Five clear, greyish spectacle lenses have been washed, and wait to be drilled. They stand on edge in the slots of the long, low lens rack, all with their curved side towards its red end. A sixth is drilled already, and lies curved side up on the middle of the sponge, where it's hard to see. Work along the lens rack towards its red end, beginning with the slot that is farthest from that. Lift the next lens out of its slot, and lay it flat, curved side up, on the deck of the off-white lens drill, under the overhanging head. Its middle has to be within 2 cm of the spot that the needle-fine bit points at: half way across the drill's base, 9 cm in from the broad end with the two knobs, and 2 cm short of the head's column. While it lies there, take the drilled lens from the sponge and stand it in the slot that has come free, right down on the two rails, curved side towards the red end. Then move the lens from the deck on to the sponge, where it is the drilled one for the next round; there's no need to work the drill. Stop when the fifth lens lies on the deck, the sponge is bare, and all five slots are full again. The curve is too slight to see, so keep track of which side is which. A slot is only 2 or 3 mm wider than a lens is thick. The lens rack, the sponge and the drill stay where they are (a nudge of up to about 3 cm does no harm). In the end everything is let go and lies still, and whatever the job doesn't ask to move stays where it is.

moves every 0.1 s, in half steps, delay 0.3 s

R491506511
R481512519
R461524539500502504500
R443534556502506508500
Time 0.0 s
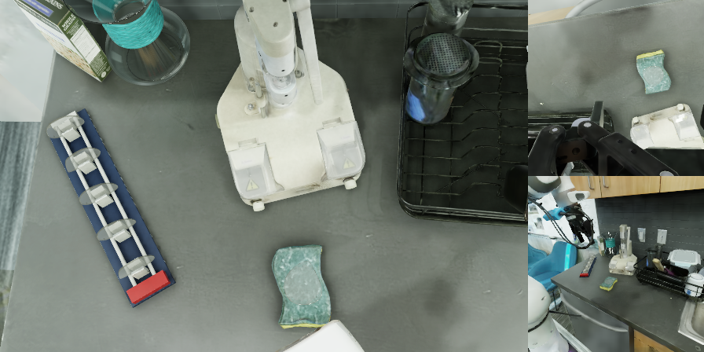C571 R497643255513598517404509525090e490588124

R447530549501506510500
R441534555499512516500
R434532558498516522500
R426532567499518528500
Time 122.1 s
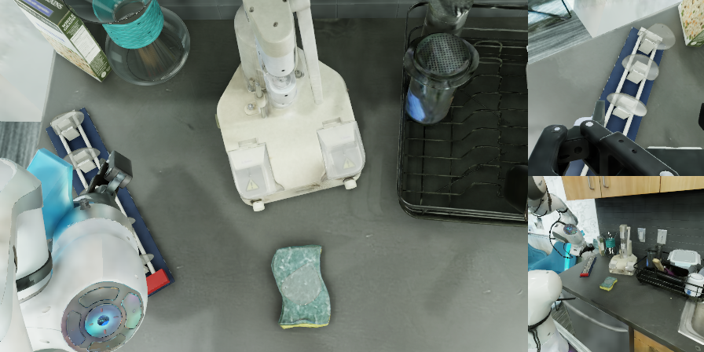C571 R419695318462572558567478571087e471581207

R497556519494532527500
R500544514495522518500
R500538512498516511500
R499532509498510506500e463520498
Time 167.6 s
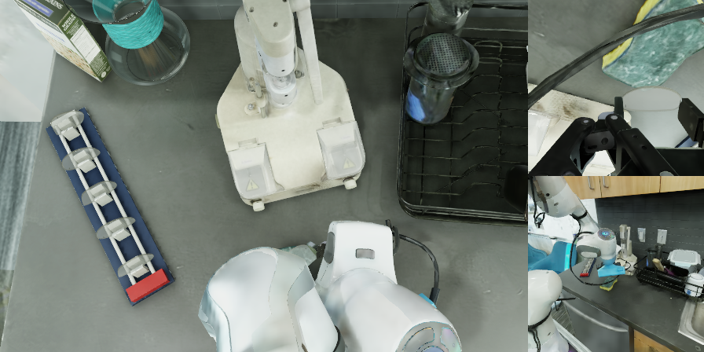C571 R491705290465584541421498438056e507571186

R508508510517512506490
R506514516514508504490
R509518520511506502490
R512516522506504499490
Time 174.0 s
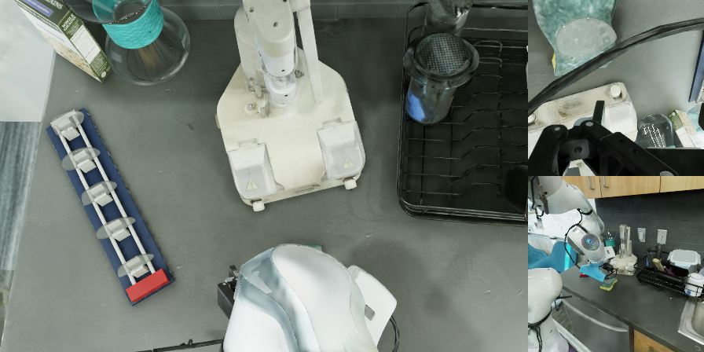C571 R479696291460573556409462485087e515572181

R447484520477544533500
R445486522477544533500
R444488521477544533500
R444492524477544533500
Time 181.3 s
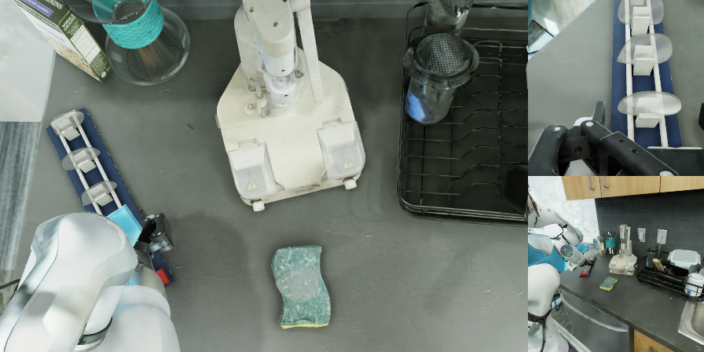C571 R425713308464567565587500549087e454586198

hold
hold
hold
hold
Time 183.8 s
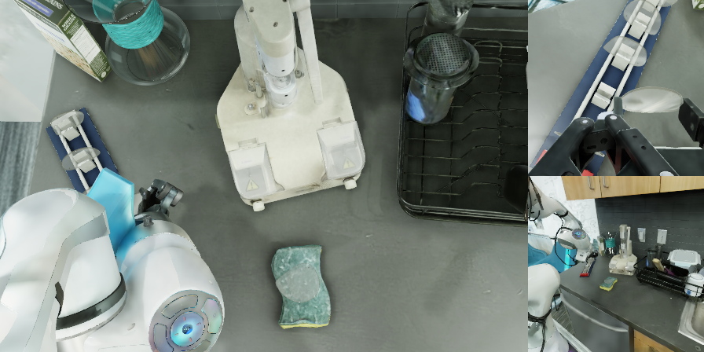C571 R436701311458576550552475581057e470578198

R540484512511452479490
R542484513514452478490
R542482513517450478490
R541482514517450478490
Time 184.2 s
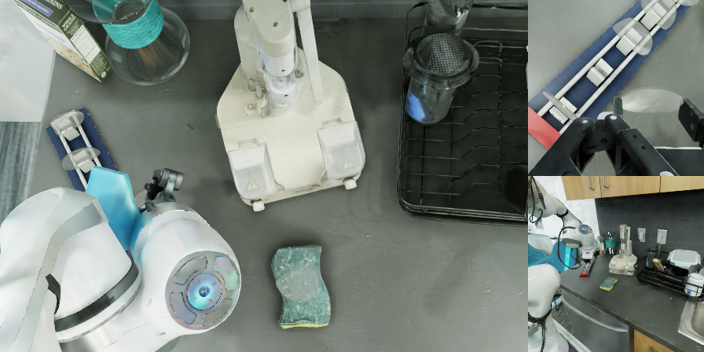C571 R440700312458580542528468590057e473577198

R539482513518450479490
R541482514518450479490
R541480517518450479490
R543480518520450480490
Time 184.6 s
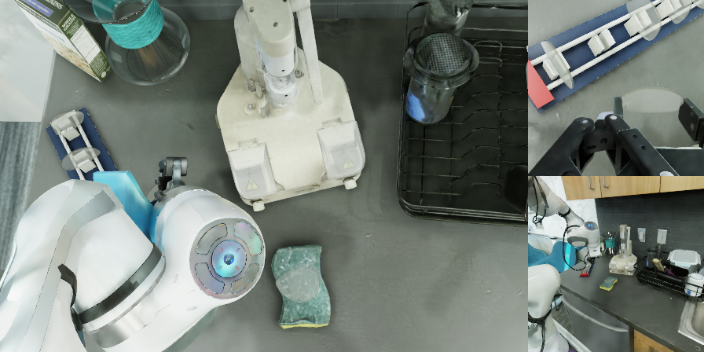C571 R446700313459583537501460592057e475576199

R544478521520450480490e533494507
R544476524522450481490e532494506
R542474527524450482490
R539472528525450483490
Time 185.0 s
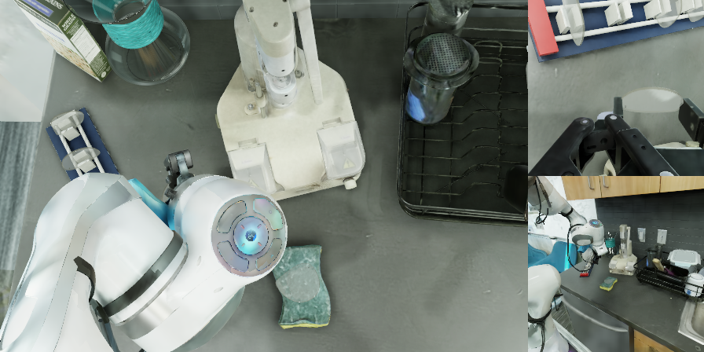C571 R453699313460586533474455585057e478576200

R538472529526450481490
R540474530527452480490
R542476531527452480490
R543476533528452478490
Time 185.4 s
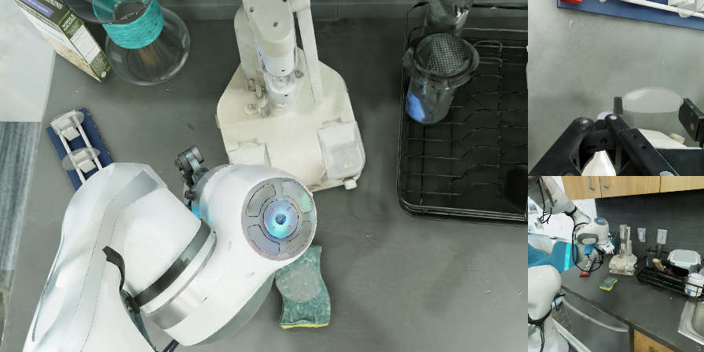C571 R460698315461587532449451571057e481575201

R546476532528452478490
R548474533530454476490
R549474534531456477490
R550474537532456476490
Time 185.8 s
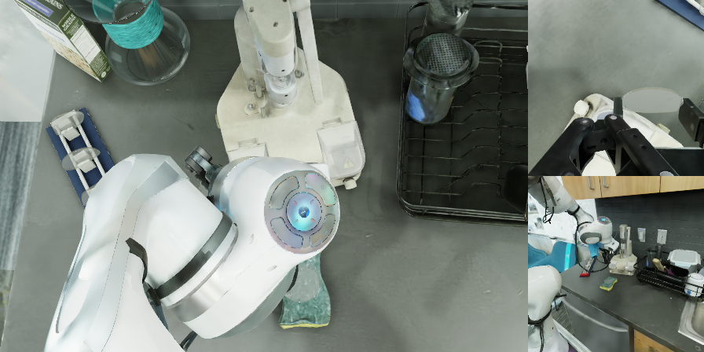C571 R467697317463587533429451551057e483575201

R553474539535458475490
R552474541536460473490
R551474542538462474490
R549474546539466473490
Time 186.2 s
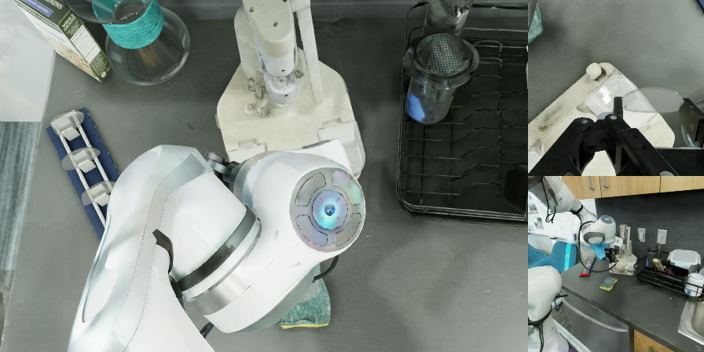C571 R474696320466587536414456526057e484575202

R548476547539468473490
R549478550540470471490
R549482553541470469490
R548488562542474465490
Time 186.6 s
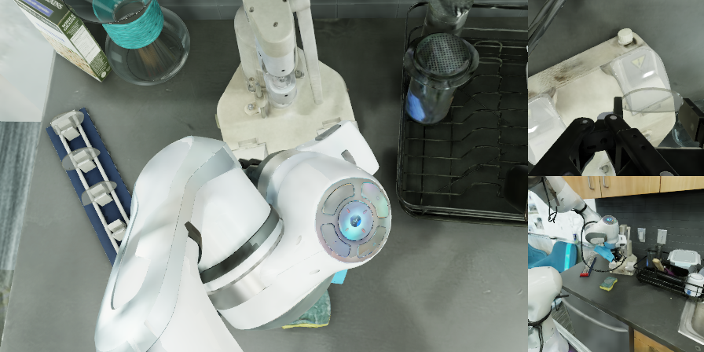C571 R482695323470585543406466502057e486575202

R547496568539478461490
R531512577534484462490
R517524577527488465490e436542566
R510528570519494470490e437542564
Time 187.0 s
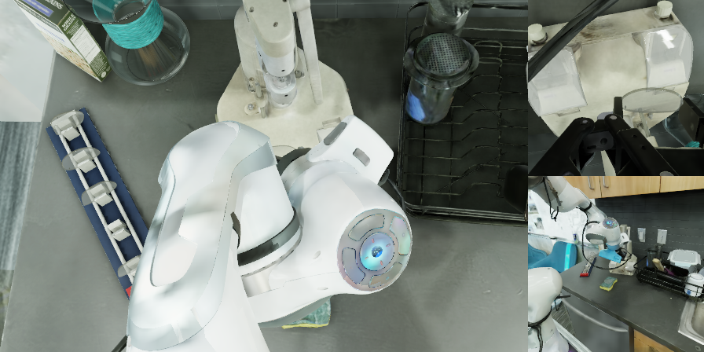C571 R488692328472579555404480481057e485576204

R507534564512498477490
R508532558507502481490
R509528553507502485490
R510520544506502490490
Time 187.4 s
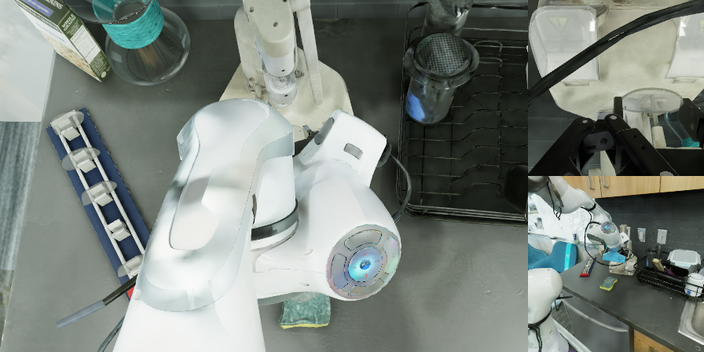C571 R489694335477575562404493473057e480579208

R508520539505502492490
R509520534504502493490
R507520530505502496490
R505520529505502496490
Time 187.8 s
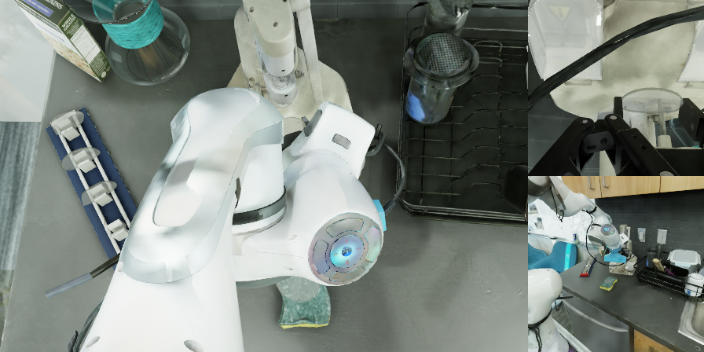C571 R489697338480575563404497473057e476581212

R505522529505502496490
R506520528505502496490
R506518528505502496490
R505516525
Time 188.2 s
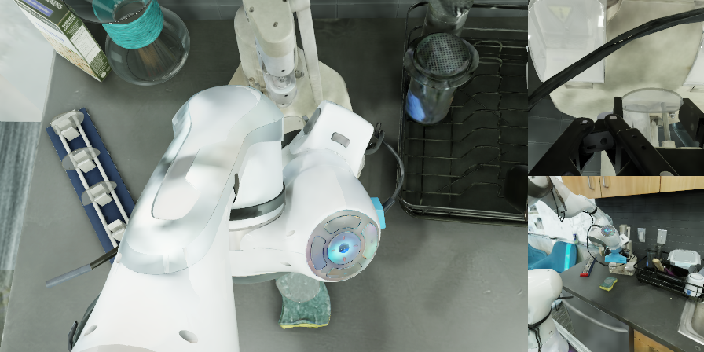C571 R489699339481575563404498473057e475583214

R505512525
R505510525
R505510525
R505510525
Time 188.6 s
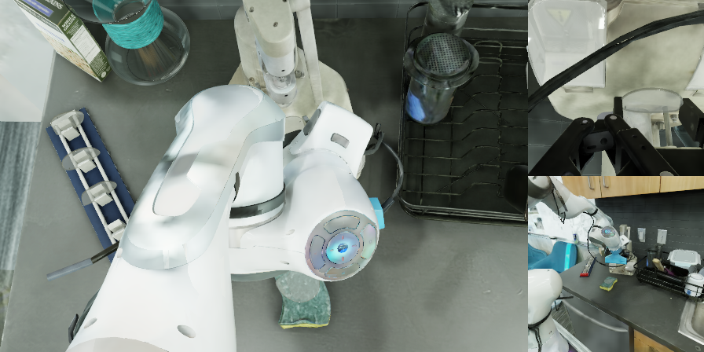C571 R489700339481575563404498473057e474584215

R506510520
R505510515
R502506508
hold
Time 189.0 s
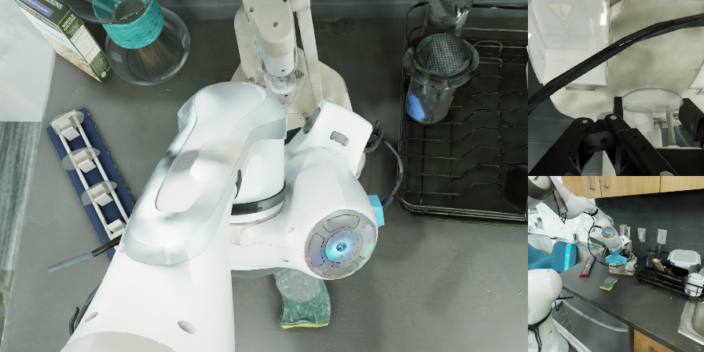C571 R489700341482574564404499474057e473585216

R498496499
R498494496
R499494494
R499494494
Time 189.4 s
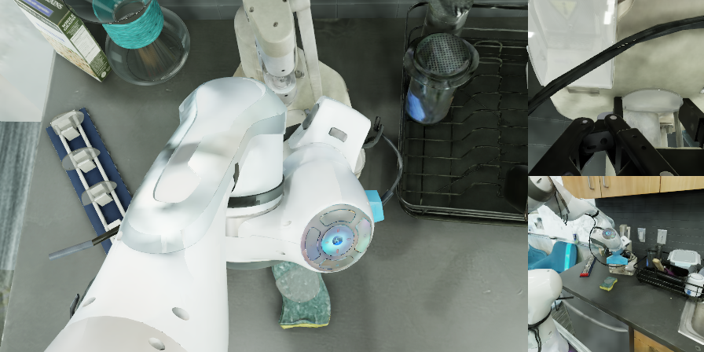C571 R490702343483574565403500474057e472586218

R499494494
R499494494
R499494494
R499494494
R499494494
R499496494
R500496493
R502500494
R502502494
R502502494
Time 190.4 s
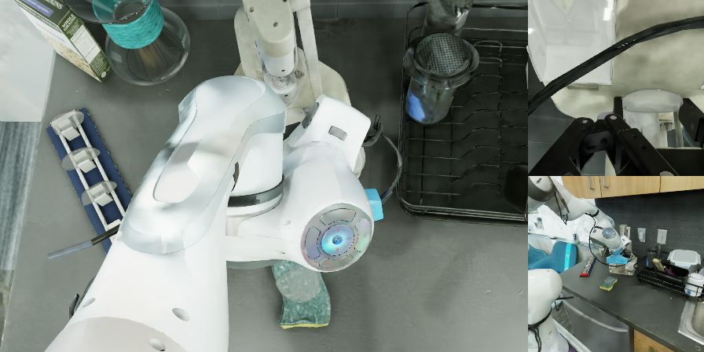C571 R489701343482574565403500474057e472586218

hold
hold
hold
hold
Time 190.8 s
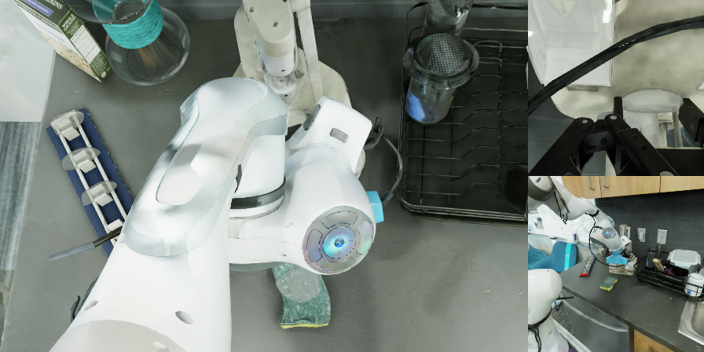C571 R489701342482574565403499474057e473586217

hold
R499498502498500499525
R499498502498500499525
R499498502500500500525
R499498502500500500519
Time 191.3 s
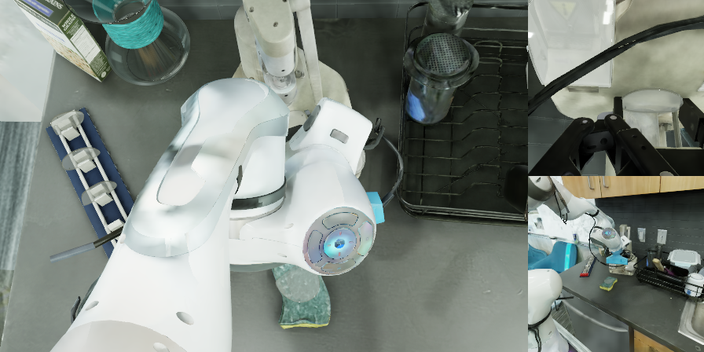C571 R490701342482574565403500474057e473585217

R499488497498500499506
R502476494
R505462470500498500500
R507452445498498503500
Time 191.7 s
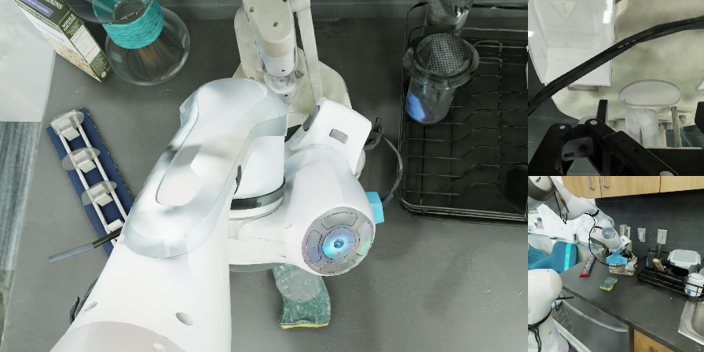C571 R490701342483574565403500474082e473585216

R508464417498492503500
R504478398498488506500
R501492391498484506500
R499504390500482504500
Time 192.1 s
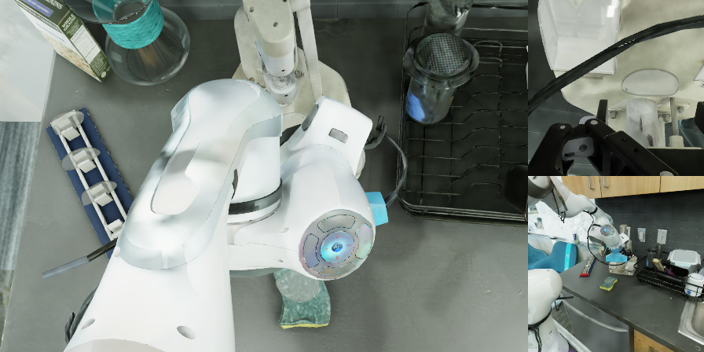C571 R491696338484575565404503473082e477581212

R498508392500482504500
R495510400502484504500
R494510401502486504500
R495510404502486504500
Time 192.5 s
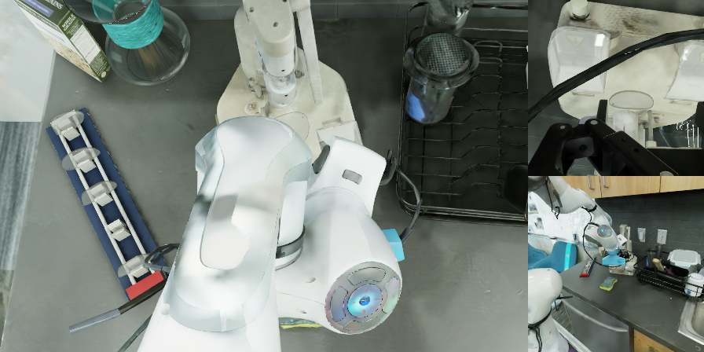C571 R492696323478576562406501465082e487575203

R495506419502488504500
R497508420504488505500
R498510418504488505500
R501506439504492505500
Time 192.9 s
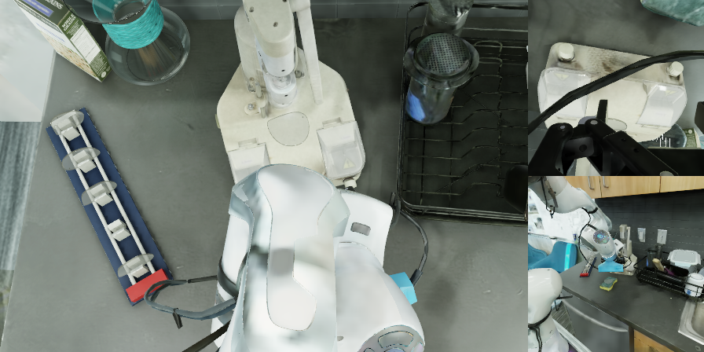C571 R491700309473576559410501457082e496572196

R504508438504492505500
R506508439505492503500
R508504458505494503500
R508512465505496503500
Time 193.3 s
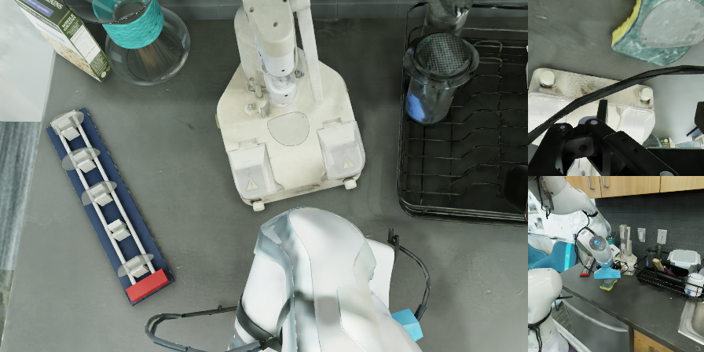C571 R490703297468576556413500451082e504571190

R507516474507496504500
R508514484507498504500
R509520494505500503500
R511522505505502503500
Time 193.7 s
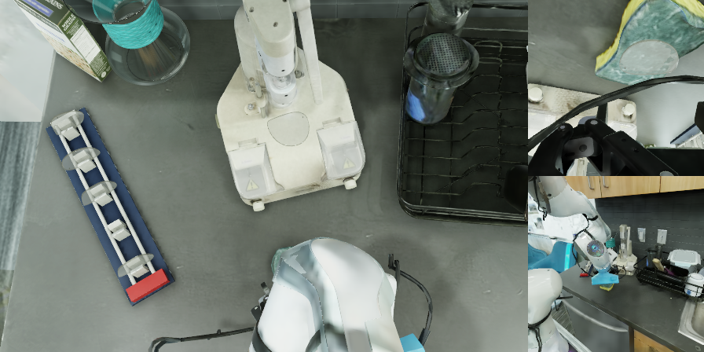C571 R490706289466576555415500447082e508571187

R511526512
R516524515
R521528516
R521528516
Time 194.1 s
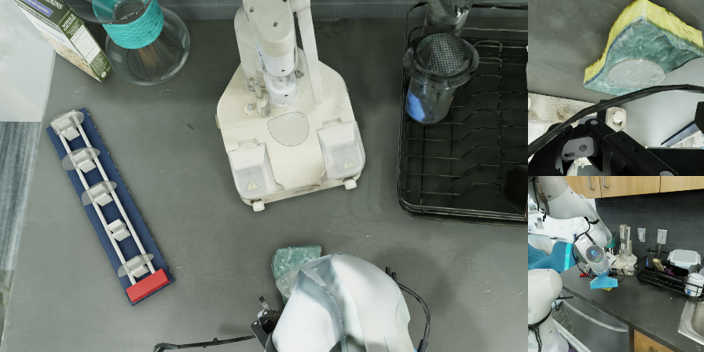C571 R488709287463575555417499445082e508571187

R521528518
R521526518
R523524520502506497500
R524524522502506497500
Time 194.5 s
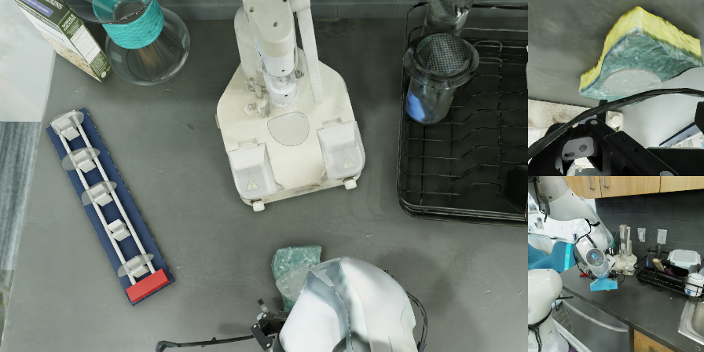C571 R488712286462575555417498444082e505571189

R524518522504506498500
R524514525504506498500
R524510525504506498500
R524506525504506498500
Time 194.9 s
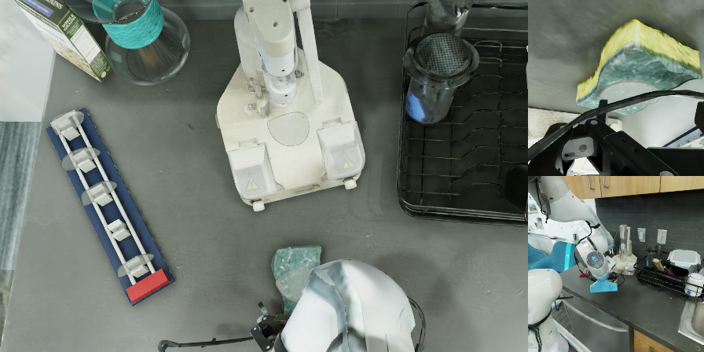C571 R488714285462575554417498444082e503571192

R524504525504506498500
R524504525504506498500
R523504524502504497500
R515506517
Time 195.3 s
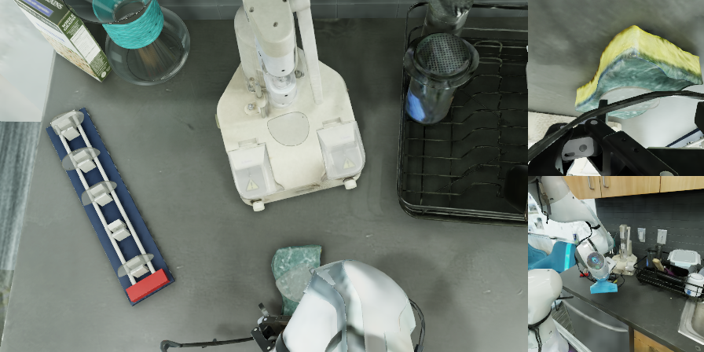C571 R488715286462575555417498445082e502572193

R506506509
R499504502
R497500498
R495498497
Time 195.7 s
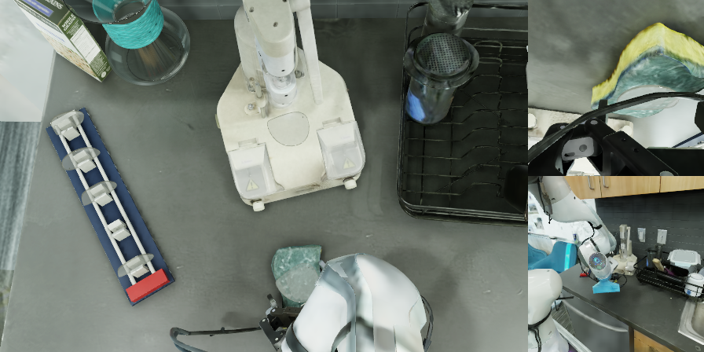C571 R491715289464574556416500446082e500572195

R492496497
R492496497
R492496497
R492496497
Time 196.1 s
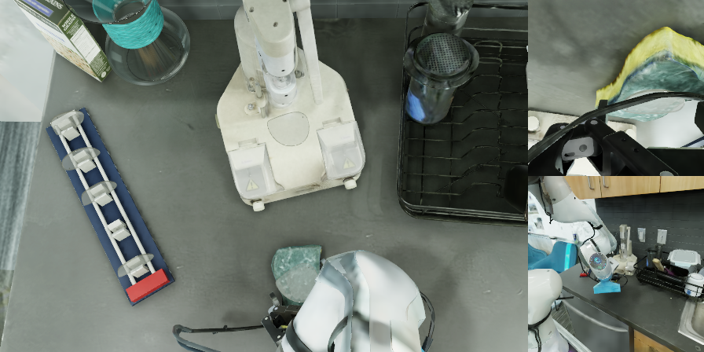C571 R492716289465575556416500446082e499572196

R492496497
R495496497
R497496498
R497496498
R499496497
R499496497
R499496497
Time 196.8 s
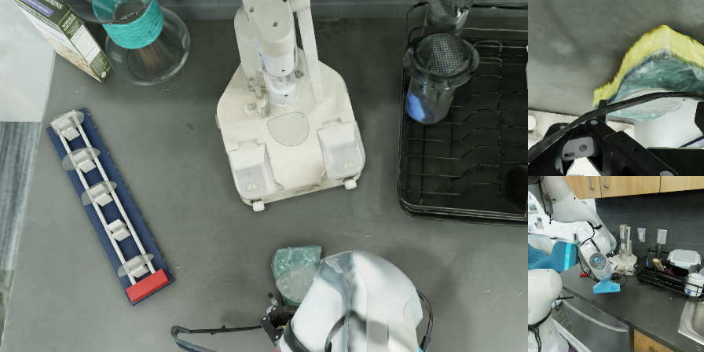C571 R491716289464575556416500446082e499572196

R499496497
R499498497
R500500496
R502500494
R500502496
hold
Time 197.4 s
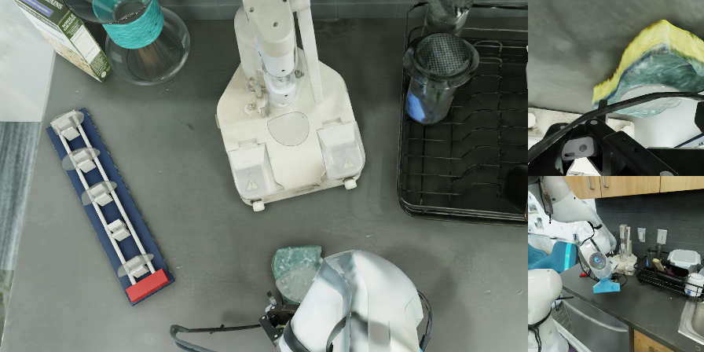C571 R491715289464574556416500446082e499572195

hold
hold
hold
R500502500500500500493
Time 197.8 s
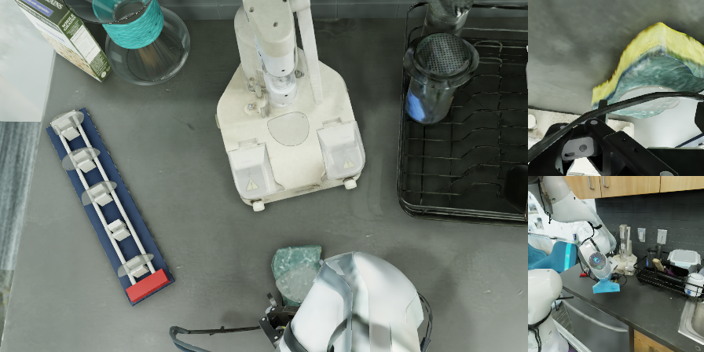C571 R491715289464575556416500446082e499572195

R500502500500500500493
R500502500500500500486
R500502500500500500492
R500502500500500500485
R500502500500500500492
R499502502500500500493
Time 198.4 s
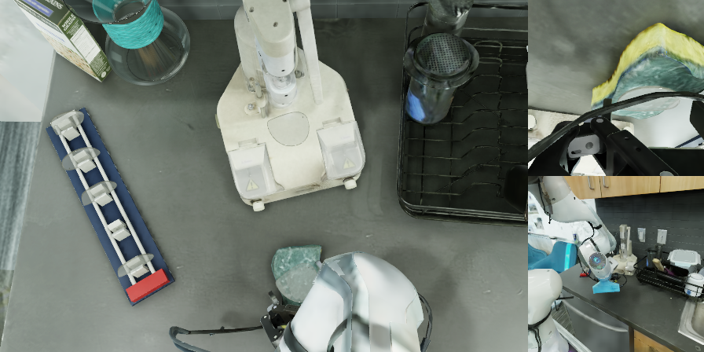C571 R491715288464575556416500446068e499572195

R499502502
hold
hold
hold
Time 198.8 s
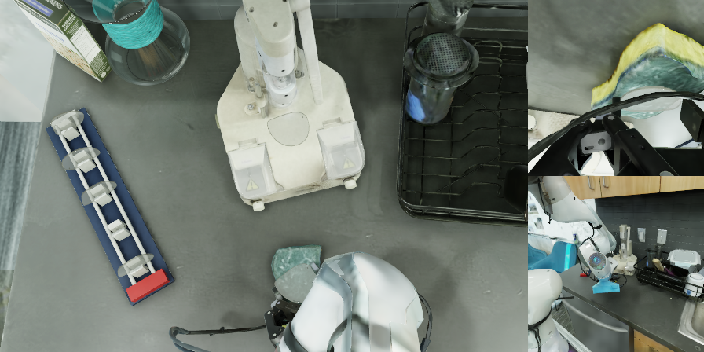C571 R491715288464575556416500446060e499572195

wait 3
R502502501500500500492
R502502501500500500492
R502502501500500500492
R502502501500500500495
R502502501500500500495
R502504501500500500495
R503504499
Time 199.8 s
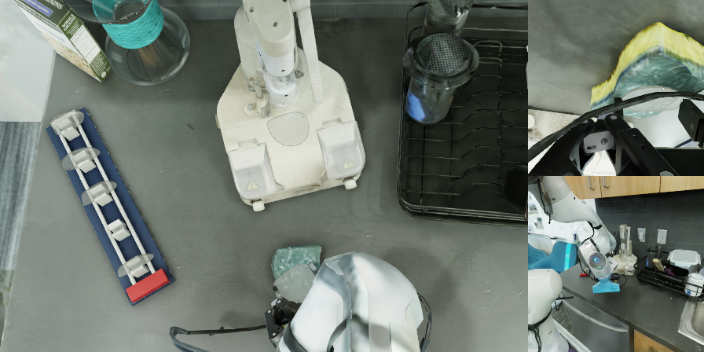C571 R490715289464574556416500446057e499572195

R504504500
R504504500
R504502500
R504502500500502500460
R504500500
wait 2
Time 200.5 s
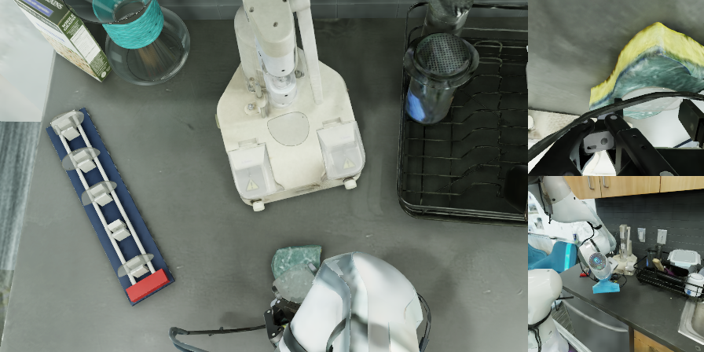C571 R490716288464574556416499446057e499572195

hold
hold
hold
hold
hold
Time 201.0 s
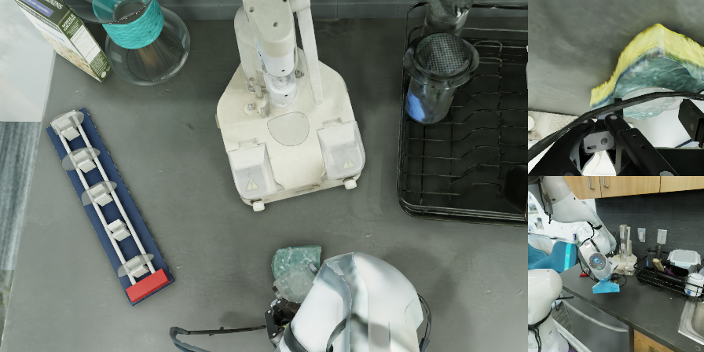C571 R491716288464574556416499446057e499572195

R500484500
R500468500
R494438501499500502490
R488408504497502505490
R461404508494510517490
R436410514491518530490
R428432513485524535490
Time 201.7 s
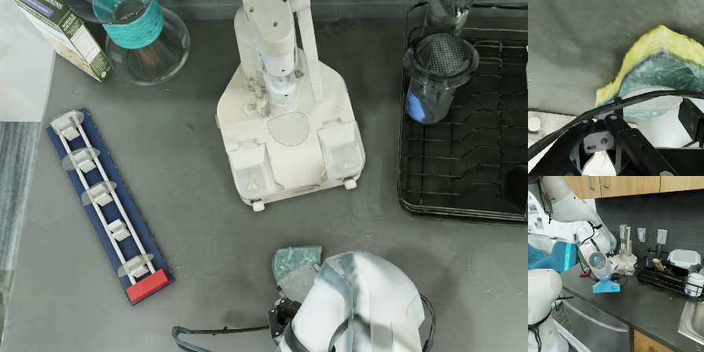C571 R493713288466576555414499448057e502572193

R432454509479526536490
R438468508476528534490
R443472511477528533490
R446472513477530533490
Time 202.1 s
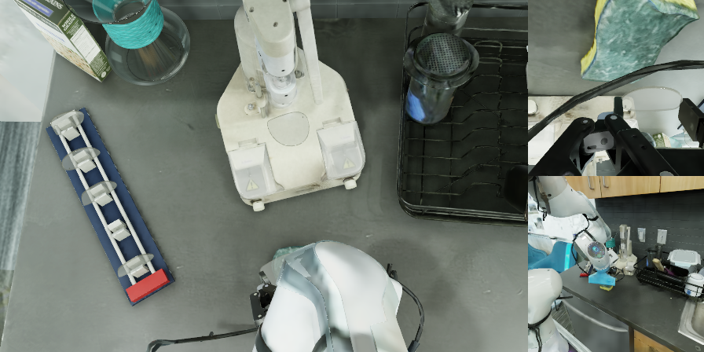C571 R485704291460574554410480461057e509571186

R449470517477530533490
R449472517477530533490
R449472517475532532490
R449474517475532532490
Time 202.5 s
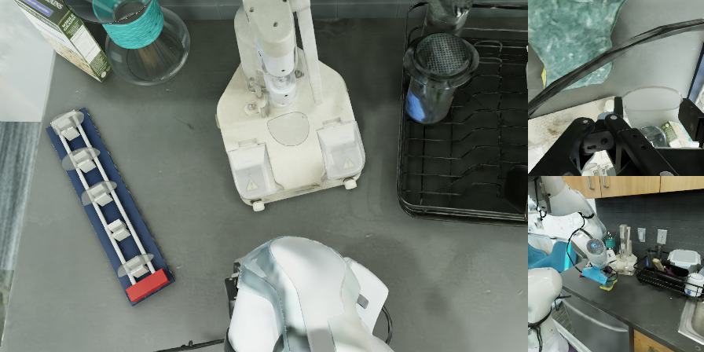C571 R477702292456573552411459481057e509571187

R450476518475532532490
R452478519476532530490
R451480521474532529490e476498508
R451482521474532529490e472498510
